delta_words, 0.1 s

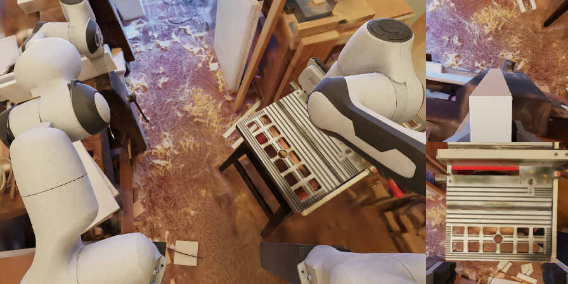R 288 586 318, 1 100 -1, 52 -1 -86, 77. L -469 813 688, -13 99 1, 40 6 -91, 15. Camera 852, 0 93 37, 100 0 0

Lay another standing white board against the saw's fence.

R right 0 tipaway 0 open 1 L right 4 up 27 near 9 tipnear 2 ccw 1 tipleft 6 close 15
